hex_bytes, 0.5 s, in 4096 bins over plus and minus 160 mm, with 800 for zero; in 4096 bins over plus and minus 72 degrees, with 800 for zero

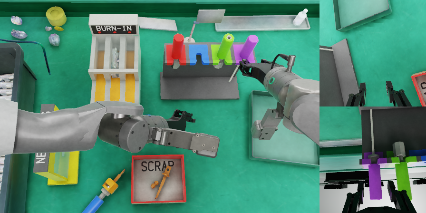R 246 582 353, 0 69 73, -100 0 -1, 41. L 90 670 213, 58 77 26, -19 44 -88, 36. Camera 838, 2 93 38, 100 -2 0

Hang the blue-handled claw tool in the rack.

8008008008008008006BB4E398174F84F7084E0819
